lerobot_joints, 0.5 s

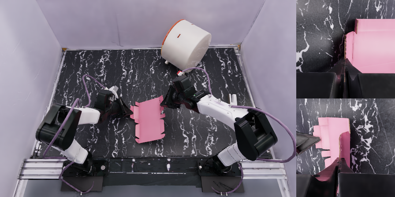R joints 34 85 51 -13 -8 48, 289 -54 109, 49 48 -72, -1 -83 -56, 1. L joints -19 92 29 18 24 -43, 284 115 26, 50 -59 -63, 3 -72 70, 1. Camera -194 11 966, 51 1 -86, 0 -100 -1
{"right_j1.pos": 34.2, "right_j2.pos": 84.7, "right_j3.pos": 50.6, "right_j4.pos": -12.9, "right_j5.pos": -7.6, "right_j6.pos": 47.7, "right_grip.pos": 1, "left_j1.pos": -18.5, "left_j2.pos": 91.6, "left_j3.pos": 29.0, "left_j4.pos": 18.1, "left_j5.pos": 23.7, "left_j6.pos": -42.6, "left_grip.pos": 1}

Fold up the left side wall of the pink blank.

{"right_j1.pos": 41.8, "right_j2.pos": 88.6, "right_j3.pos": 63.6, "right_j4.pos": -17.9, "right_j5.pos": -5.2, "right_j6.pos": 56.1, "right_grip.pos": 0, "left_j1.pos": -18.5, "left_j2.pos": 92.4, "left_j3.pos": 28.0, "left_j4.pos": 20.5, "left_j5.pos": 24.4, "left_j6.pos": -42.6, "left_grip.pos": 0}
